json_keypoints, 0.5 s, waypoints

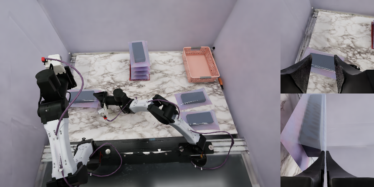R 322 299 106, 7 100 -5, 7 5 100, 2. L 285 363 370, 94 18 -30, 19 -98 0, 42. Camera -148 45 959, 49 -3 -87, -4 -100 1
{"right": {"points": [313.2, 179.7, 112.0, 321.2, 298.7, 94.7, 322.7, 299.7, 117.0]}, "left": {"points": [172.1, 342.3, 406.0, 290.2, 333.2, 369.9, 278.8, 393.7, 369.8]}}

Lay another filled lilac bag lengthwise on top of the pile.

{"right": {"points": [313.0, 176.1, 158.6, 319.6, 296.2, 153.7, 319.9, 295.3, 173.7]}, "left": {"points": [172.1, 342.3, 405.9, 290.3, 332.6, 369.7, 278.7, 394.1, 369.6]}}
